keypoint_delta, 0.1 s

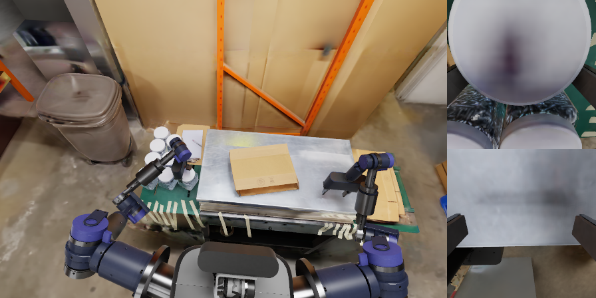R 556 1120 461, 1 100 0, 99 -1 -11, 90. L -205 1251 627, -1 100 0, -17 0 -99, 89. Camera 1360, 2 85 53, 100 -2 0

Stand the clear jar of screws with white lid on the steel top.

R500500500500500500500500500 L501494502507500541492499460
